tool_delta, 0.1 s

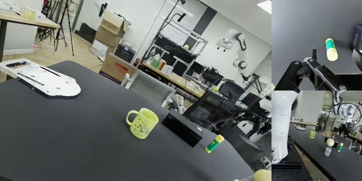R 619 140 487, 8 100 3, -91 6 41, 65. Camera 343, 19 36 91, 88 -48 0

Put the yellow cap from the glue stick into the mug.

R468504512496505499501
